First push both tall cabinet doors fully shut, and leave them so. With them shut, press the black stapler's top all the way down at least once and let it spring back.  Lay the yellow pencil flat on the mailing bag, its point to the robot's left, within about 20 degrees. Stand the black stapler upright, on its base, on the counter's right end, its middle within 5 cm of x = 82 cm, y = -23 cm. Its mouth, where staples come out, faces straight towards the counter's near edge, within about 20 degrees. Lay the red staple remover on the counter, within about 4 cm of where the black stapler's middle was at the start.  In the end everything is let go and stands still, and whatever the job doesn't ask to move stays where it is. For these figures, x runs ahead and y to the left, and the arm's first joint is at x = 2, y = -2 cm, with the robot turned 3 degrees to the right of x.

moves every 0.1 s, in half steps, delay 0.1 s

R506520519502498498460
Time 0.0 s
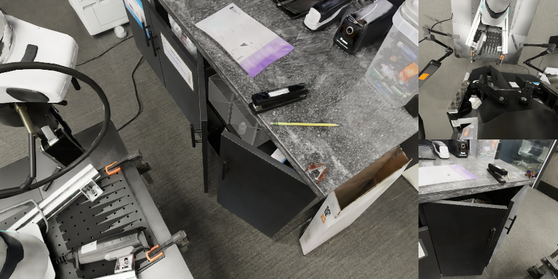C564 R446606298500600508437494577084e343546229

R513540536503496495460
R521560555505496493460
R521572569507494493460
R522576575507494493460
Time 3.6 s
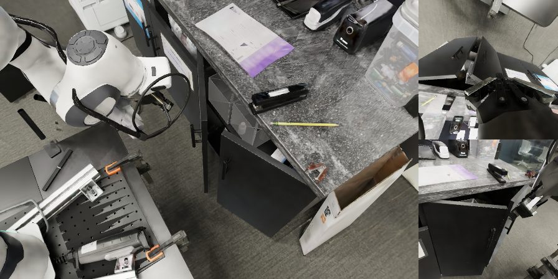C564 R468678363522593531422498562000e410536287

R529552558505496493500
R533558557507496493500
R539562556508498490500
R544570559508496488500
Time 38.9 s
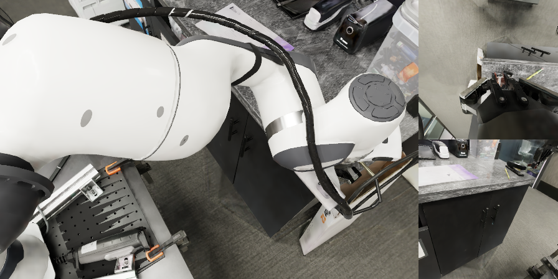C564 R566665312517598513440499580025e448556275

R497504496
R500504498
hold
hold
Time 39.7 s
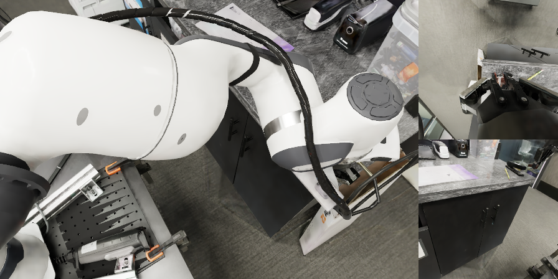C564 R565665311516598512440500580025e447556275

R504500499
R504500499
R504500501
R504500501
R504500501
R499488516500504500490
R492476532500508500490
R483476558500514500490
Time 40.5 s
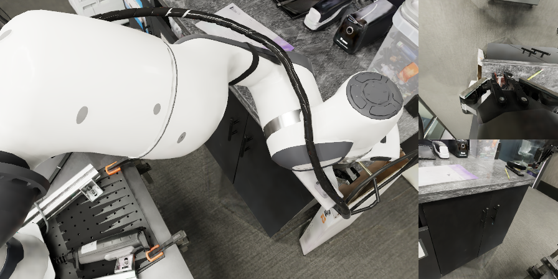C564 R565664312517598512442500581025e447555276

R474482578500518500490
R470490587500520502490
R466498588500522502490
R467502586500522502490
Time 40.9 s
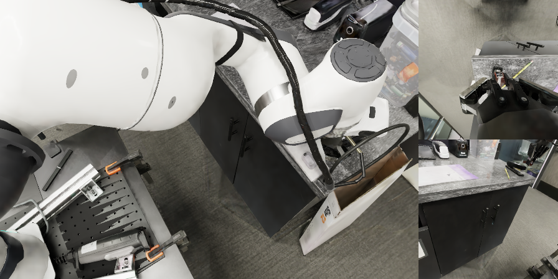C564 R562662324518598511449500586025e444554280

R469502581498524500490
R471502581498524500490
R473502582498524500490
R475502582500524500490
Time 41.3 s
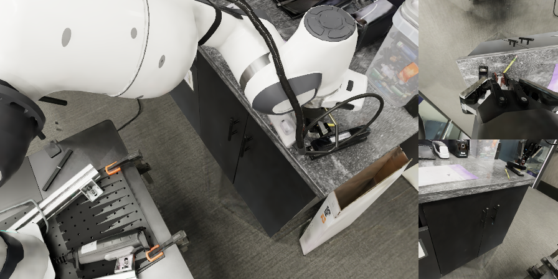C564 R556661337519598509459500591025e442554286

R477504584500524500490
R479506585500524500490
R482508587498522500490
R484522587498522502490
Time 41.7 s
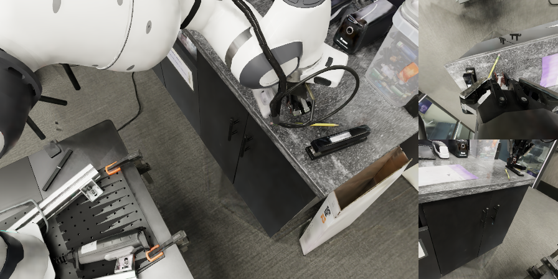C564 R551660350521598507471499596025e439555292

R484534587496522503490
R488538567497520505490
R496562545494514503490
R504582524494508503490
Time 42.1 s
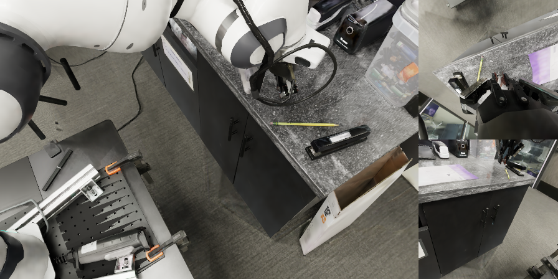C564 R546663363522597506480498598025e438558298

R511572506494504503490
R515566503
R517556505
R516548507
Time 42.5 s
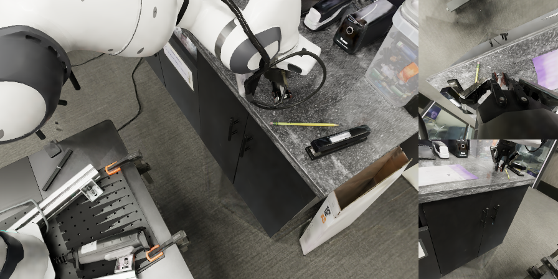C564 R545672364520598503483500599025e439563302

R514544508
R514534508
R513524506
R511516506502500500539
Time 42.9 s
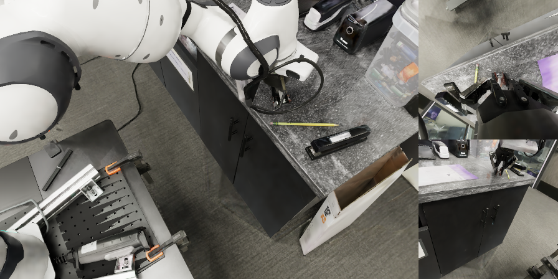C564 R546677364521598503483501599025e440565303

R511512506502500500539
R511512506502500500539
R509512504500500502531
R509512504500500502522
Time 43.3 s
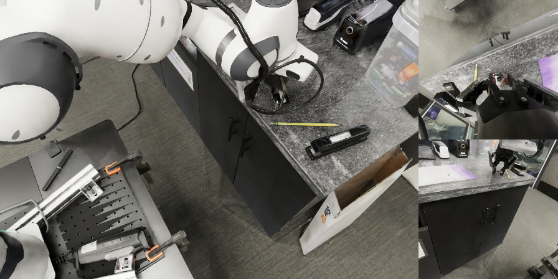C564 R546677364521598503483501599046e441566303

R507510503500500502513
R504508501500500502505
hold
hold
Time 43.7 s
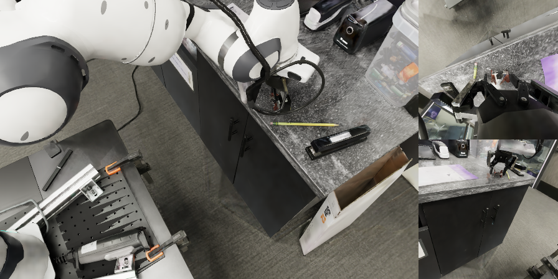C564 R548679365521598503483501599064e442567303

R494496501
R492496501
R492498501
R492498500
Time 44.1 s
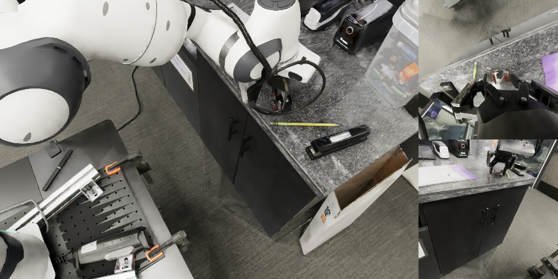C564 R548679365522598503483501599065e442568304

R493498497
R495474497
R496452499
R497422496500500502468
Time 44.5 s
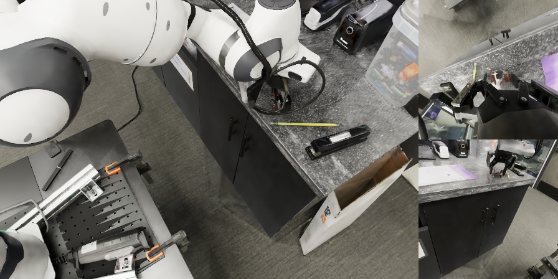C564 R548678365521598503483501599065e442567303

R499400492500502502468
R519416470501508506470
R539442450500514510480
R548472442498516511489
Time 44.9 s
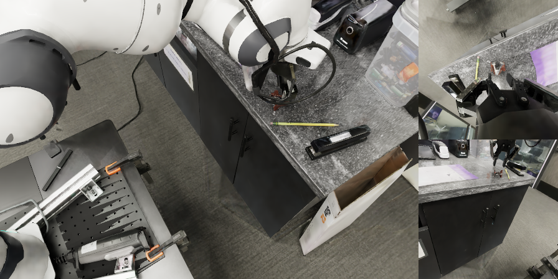C564 R549666364519598503486500599038e441564301

R560492440498516511500
R560504452498514511500
R556510463500512508500
R552512474499510506500
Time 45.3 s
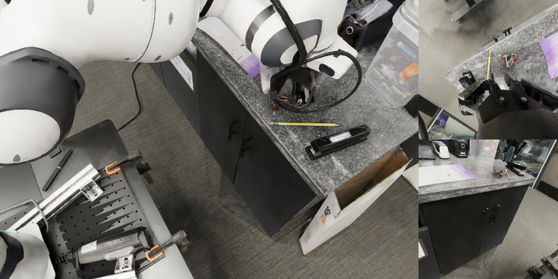C564 R556662354513599501495500600032e445565298

R542510484499506504500
R537508489499504504500
R531506492498504502500
R529506492500504502500
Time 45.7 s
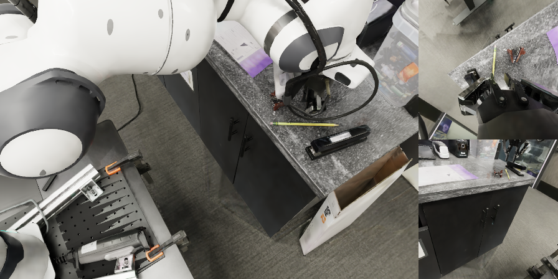C564 R561662349509600500500500600032e449571297

R527506493
R525506491498504502500
R523506492
R523506494498504502500
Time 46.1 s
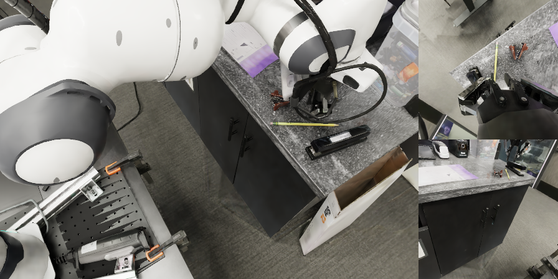C564 R563662347507600500502500600032e451574296

R518508499
R514508501
R511508504
R509508504
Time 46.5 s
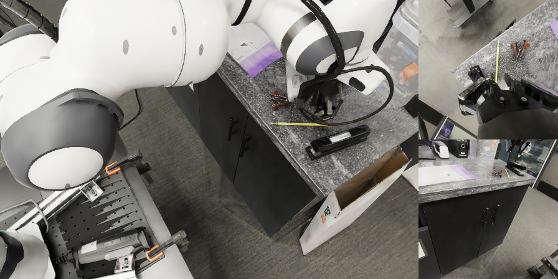C564 R565662346506600500503500600032e453577296

R507508503
R506506501
R504504499
hold
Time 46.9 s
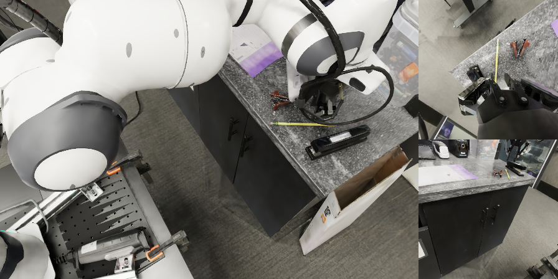C564 R566663347506600500503500600032e453578296

hold
hold
hold
hold
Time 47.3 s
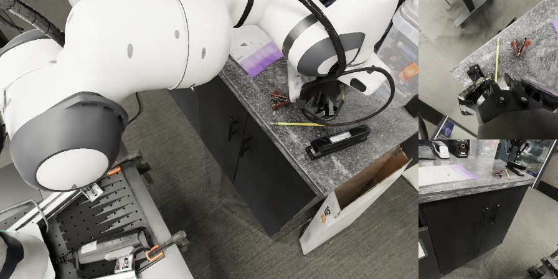C564 R566663347506600500503500600032e453579296

hold
hold
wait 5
R486522501
R476544502500498500500
